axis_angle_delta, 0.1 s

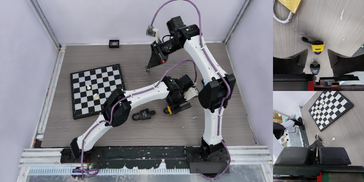R 357 -33 268, -5 83 -55, 80 -29 -52, 3. L 243 -161 53, 11 -34 -93, -95 -30 0, 70. Camera -172 12 953, 49 2 -87, 0 -100 -3

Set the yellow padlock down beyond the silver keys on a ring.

right position: 0.0 0.0 0.0; gripper: 0.0
left position: -0.1 0.4 -2.9; rotation: 0.93 0.35 0.14 2.6; gripper: 7.1
